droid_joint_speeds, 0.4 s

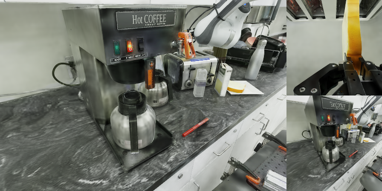R joints 13 9 -12 -132 27 207 -15, 702 -80 302, 88 -21 -43, 25 97 3, 15. Camera 50 628 428, 75 -45 -48, -52 -86 -2

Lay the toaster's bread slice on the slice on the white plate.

[0.00, 0.01, 0.01, 0.00, 0.03, 0.00, -0.02, 1.00]
